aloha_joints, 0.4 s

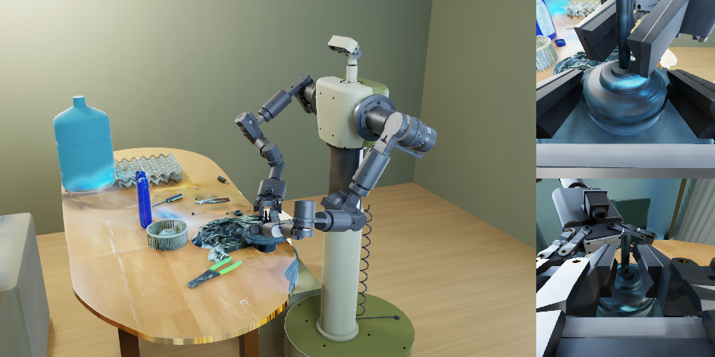R joints -36 96 1 -79 -12 26 68, 422 214 166, 46 86 -21, 88 -47 1, 21. L joints -116 -96 67 -87 -61 118 79, 421 210 128, 0 -93 -36, -100 0 0, 73. Camera 944 1678 871, -32 -88 -34, -94 34 0
[-2.027, -1.668, 1.165, -1.516, -1.057, 2.066, 1.376, 0.94, -0.636, 1.680, 0.016, -1.381, -0.215, 0.450, 1.194, 0.26]

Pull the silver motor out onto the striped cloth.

[-2.027, -1.667, 1.165, -1.516, -1.058, 2.064, 1.379, 0.41, -0.636, 1.686, 0.017, -1.374, -0.213, 0.445, 1.202, 0.00]
